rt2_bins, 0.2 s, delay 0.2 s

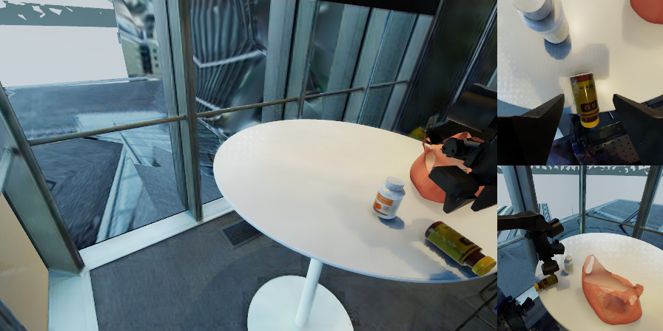R 387 1 104, 13 -5 -99, -39 -92 -1, 60. Camera 293 563 395, 73 -46 -49, -52 -86 4

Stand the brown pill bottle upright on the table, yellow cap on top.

0 129 128 128 129 129 125 72
